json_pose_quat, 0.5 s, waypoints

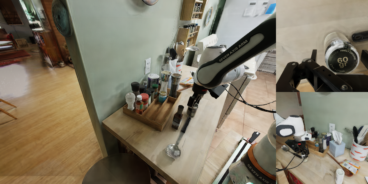R 338 -94 68, 1 -1 -100, -11 99 -1, 80. Camera 105 481 533, 67 -48 -57, -58 -81 0
{"arm": {"position": [0.338, -0.094, 0.068], "rotation": [0.003, -0.056, 0.998, -0.006], "gripper": 0.080}}

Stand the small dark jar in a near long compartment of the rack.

{"arm": {"position": [0.339, -0.092, 0.055], "rotation": [-0.001, -0.059, 0.998, -0.001]}}
